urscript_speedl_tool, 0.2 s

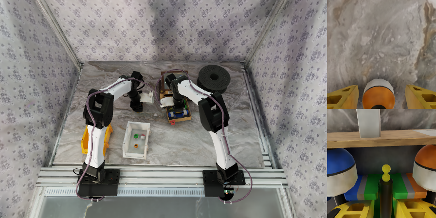R 76 920 518, 0 100 0, -15 0 99, 18. L -140 935 542, 21 98 -1, 1 -2 -100, 46. Camera 952, 0 87 49, 100 0 0

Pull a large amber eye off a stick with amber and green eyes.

speedl(in_tool([-0.004, -0.012, -0.075, 0.01, 0.02, 0.00]), a=5) # right
rq_move(207) # right
speedl(in_tool([0.001, 0.004, -0.046, 0.00, 0.00, 0.00]), a=5) # left
rq_move(128) # left
